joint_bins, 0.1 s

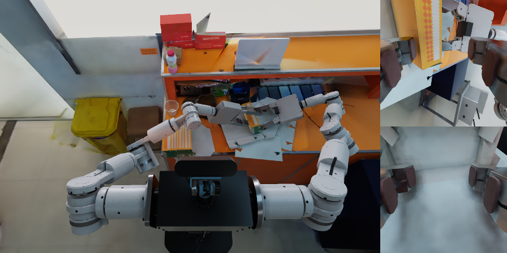R joints -32 56 135 2 15 102 -138, 574 -362 36, -3 83 -56, 100 3 0, 101. L joints -127 -109 152 -79 -36 53 -81, 522 -321 153, 15 -84 -52, 9 -51 85, 102. Camera -125 28 1280, 47 2 -88, 0 -100 -2

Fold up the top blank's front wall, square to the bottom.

128 128 128 128 128 128 128 253 128 128 128 128 128 128 128 255
